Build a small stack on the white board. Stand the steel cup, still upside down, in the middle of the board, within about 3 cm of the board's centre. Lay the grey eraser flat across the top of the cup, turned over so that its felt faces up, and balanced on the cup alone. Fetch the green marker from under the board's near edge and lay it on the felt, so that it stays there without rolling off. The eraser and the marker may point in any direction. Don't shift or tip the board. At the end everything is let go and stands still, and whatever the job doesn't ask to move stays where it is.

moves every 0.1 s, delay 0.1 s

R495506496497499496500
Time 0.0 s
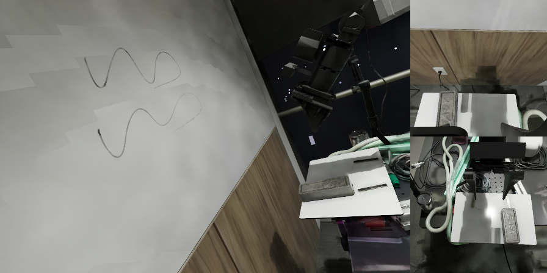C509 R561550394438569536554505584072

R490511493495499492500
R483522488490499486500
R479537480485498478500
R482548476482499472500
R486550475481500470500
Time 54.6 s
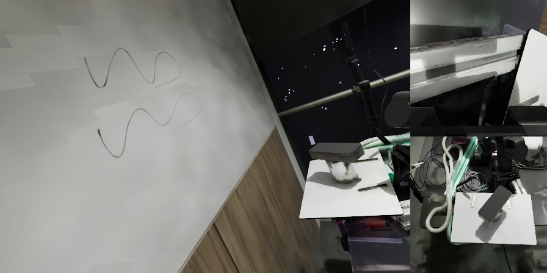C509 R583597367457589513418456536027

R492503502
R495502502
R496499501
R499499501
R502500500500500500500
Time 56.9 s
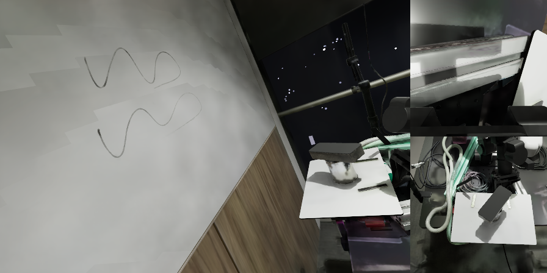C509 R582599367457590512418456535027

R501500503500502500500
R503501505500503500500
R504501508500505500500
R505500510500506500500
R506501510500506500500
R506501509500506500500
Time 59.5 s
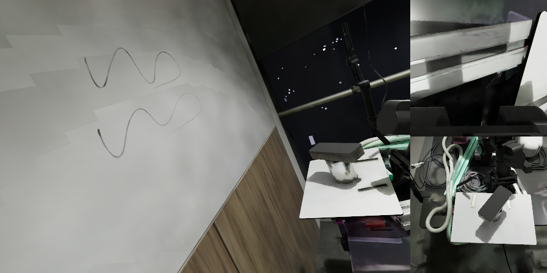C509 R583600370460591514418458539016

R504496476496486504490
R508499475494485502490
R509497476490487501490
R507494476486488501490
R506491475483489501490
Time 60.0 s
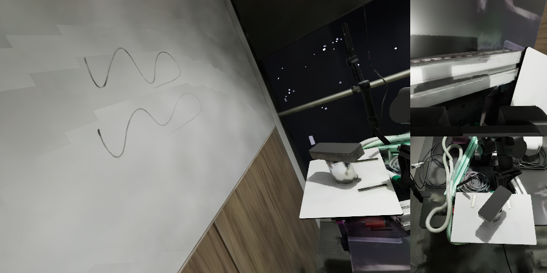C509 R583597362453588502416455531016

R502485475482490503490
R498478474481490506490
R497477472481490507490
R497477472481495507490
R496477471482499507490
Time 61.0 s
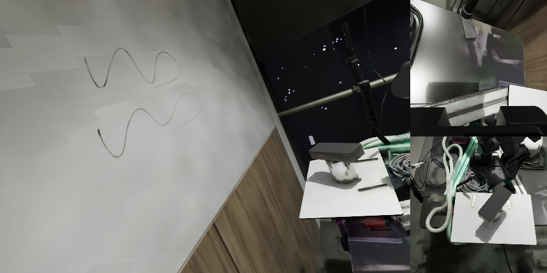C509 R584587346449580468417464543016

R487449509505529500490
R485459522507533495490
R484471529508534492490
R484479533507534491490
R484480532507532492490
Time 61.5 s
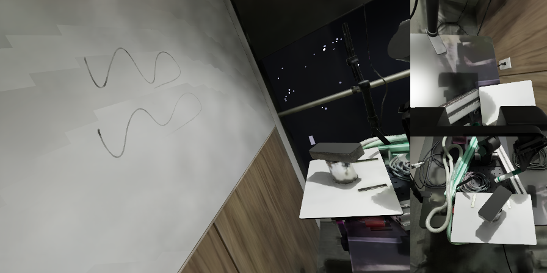C509 R577568344443580482430464562016

R483478532506532493490
R483476531506531494490
R482475530506530494490
R483477530506530493490
R485478529506529492490
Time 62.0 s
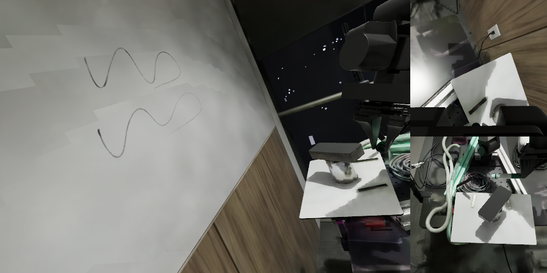C509 R567561354456589509453469583016

R486479529506529492490
R487481533506529492490
R486484536507529492490
R487489541507528493490
R487493543507526494490
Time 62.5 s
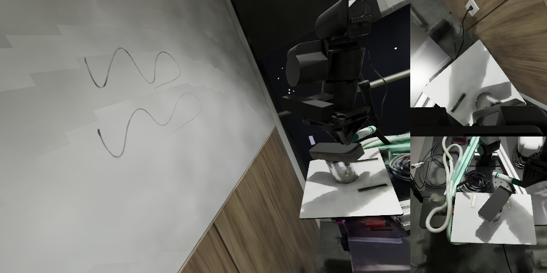C509 R558555364470592524477469592016

R492496537506521495490
R492498535506519496490
R492499532505516496490
R491500530505514497490
R492500527505512498490
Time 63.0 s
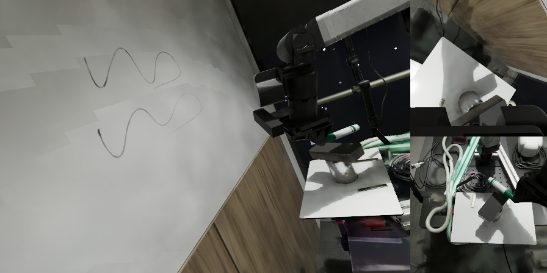C509 R552555377486593534499465594016

R496499522505510498490
R497501516504508498490
R499503512503506497490
R500505510503505497490
R500506510503504497490
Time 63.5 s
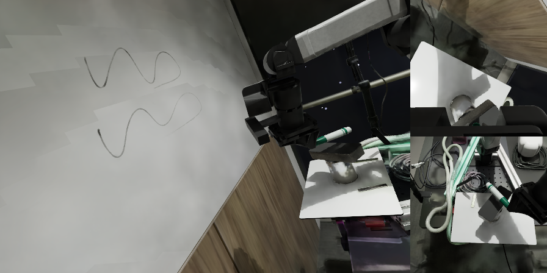C509 R549557384493593537507463593016

R500505510503504497490
R499505510503504498490
R499504510503504498490
R499501508503503499490
R499498508503503500490
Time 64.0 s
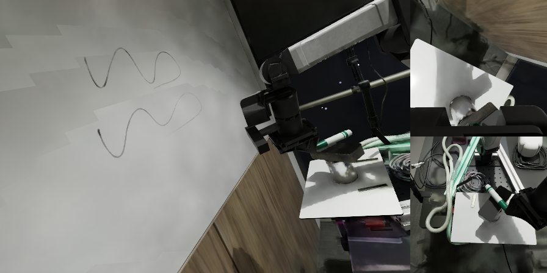C509 R549561385500593537507463593016

R499497507503502501490
R499496507503502501490
R500497507503502501490
R499497507503502501490
R499497506503502501490
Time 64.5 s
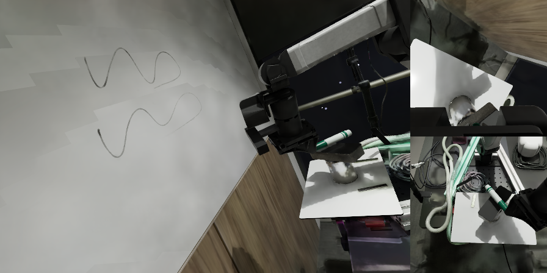C509 R549561385500593538507462592016

R499498504
hold
hold
hold
hold
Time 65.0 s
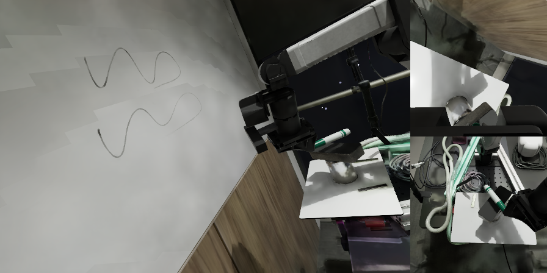C509 R549560387500592540509460591016

R499505500499500499490
R499510500499500497490
R499513499498500496490
R500514499498500496490
R500510499499500497490
R501506499
R501504499
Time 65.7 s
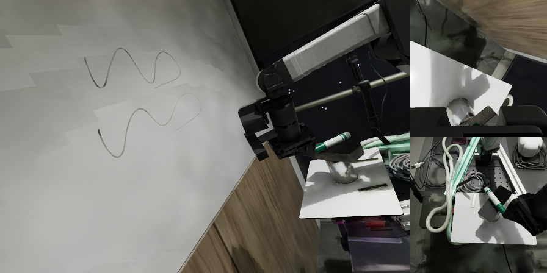C509 R549563387504592539508461592016

R501503499
R501503499
R501503499
R501503499
R501503499
R501503499499500499527
R501503499499500499527
R501502499499500500524
R501501499
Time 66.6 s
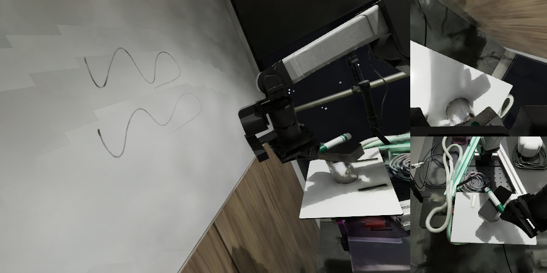C509 R549564387504592539508461592040

hold
hold
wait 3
R498491496500498504500
R497483492500497507500
R495474485501495510532
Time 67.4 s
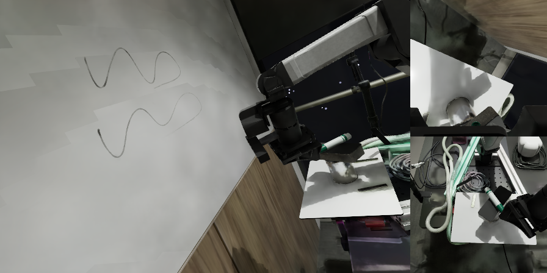C509 R549565387506592539507461592042

R494464479501493514532
R491456470502490517520
R489452464502488518500
R489459468501489516500
R490465475501491514500
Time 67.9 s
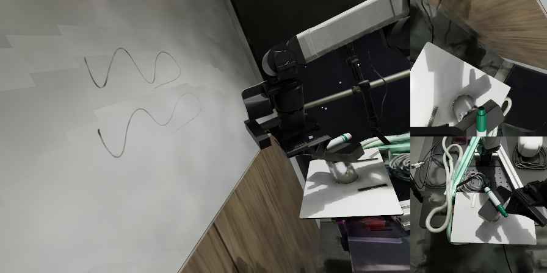C509 R548555379492591540504460592075

R494475486500495510500
R496480491500497508500
R496482494500497507500
R497483494500498507500
R497483494500498507500
R497483494500498507500
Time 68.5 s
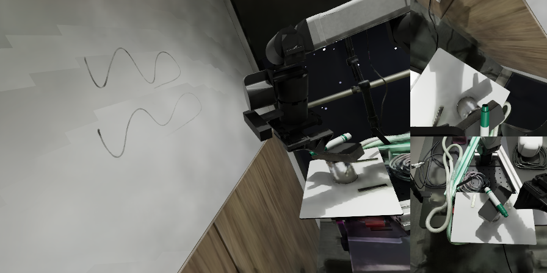C509 R546552376486591540502460591074

R497484494500498506500
R499489496500498505500
R500495498
hold
R499505500
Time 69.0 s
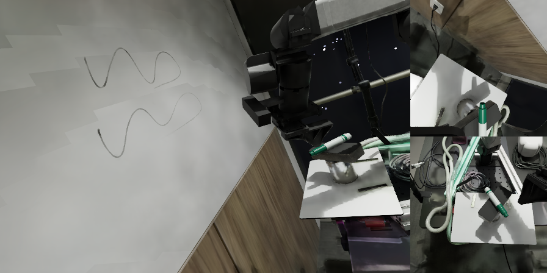C509 R546547374478589540503460591074

R499506500
R499506500
R499506500
R500506500
R500505500
R500504500
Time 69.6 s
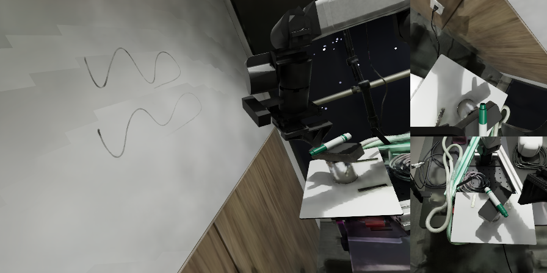C509 R545547374478589540503460591074

R500503500
R500503500
R500502500
R499502500
hold
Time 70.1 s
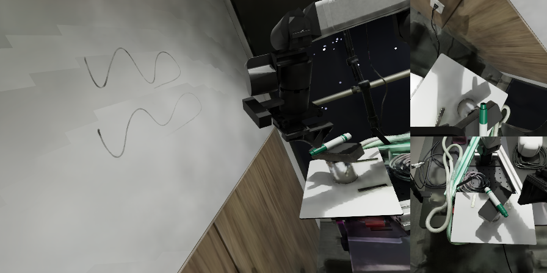C509 R546548374479589540503460591074

hold
hold
hold
hold
hold
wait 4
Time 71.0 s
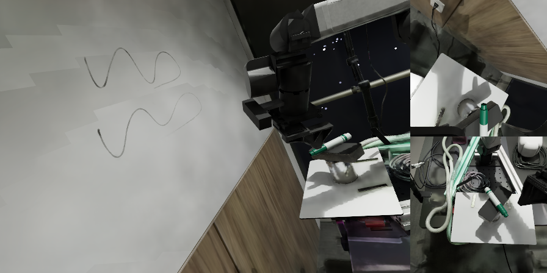C509 R545548374479589540503460591074

hold
hold
hold
hold
hold
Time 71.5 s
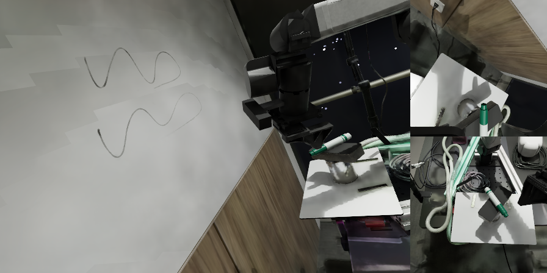C509 R545548374479589540502460591074

done
